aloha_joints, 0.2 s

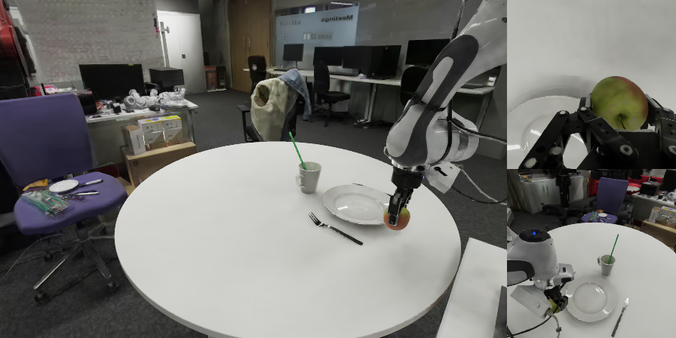R joints -3 6 -23 -160 11 166 -38, 328 -185 82, 0 0 -100, -1 100 0, 64. Camera 174 563 555, 63 -65 -43, -72 -69 -2
[-0.061, 0.110, -0.409, -2.785, 0.193, 2.891, -0.666, 0.73]

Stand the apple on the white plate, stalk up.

[-0.062, 0.111, -0.410, -2.777, 0.194, 2.885, -0.668, 0.26]
